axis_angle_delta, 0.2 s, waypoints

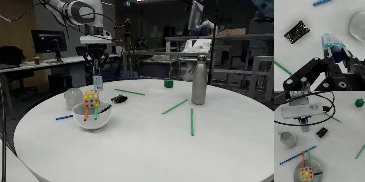R 605 154 180, 0 1 -100, -76 65 1, 23. Camera 54 -564 326, 74 61 -28, 63 -78 -2

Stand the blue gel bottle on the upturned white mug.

position: -4.1 2.3 5.0; rotation: -0.45 -0.16 -0.88 1.0; gripper: 0.0
